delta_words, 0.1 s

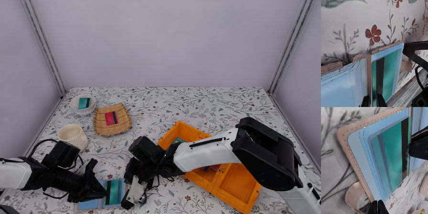R -128 654 375, -66 74 13, -73 -67 14, 0. L -204 649 323, 68 74 5, 73 -68 10, 8. Camera 668, -1 65 76, 100 2 0

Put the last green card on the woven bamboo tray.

R right 4 down 8 near 2 tipright 2 L right 2 up 7 near 2 cw 1 tipright 5 close 1
